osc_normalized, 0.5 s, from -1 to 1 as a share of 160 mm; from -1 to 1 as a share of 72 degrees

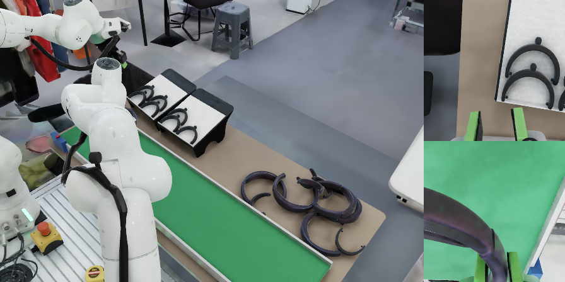R 348 315 144, -7 33 -94, -98 -20 0, 15. L 588 507 246, 42 7 -91, 17 -98 1, 25. Camera -104 -720 1051, 52 52 -67, 71 -71 0

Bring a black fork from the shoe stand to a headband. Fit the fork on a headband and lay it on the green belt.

[-0.248, 0.406, -0.286, -0.020, -0.008, -0.006, 1.00, -0.001, 0.002, -0.003, 0.000, 0.000, 0.000, 0.38]
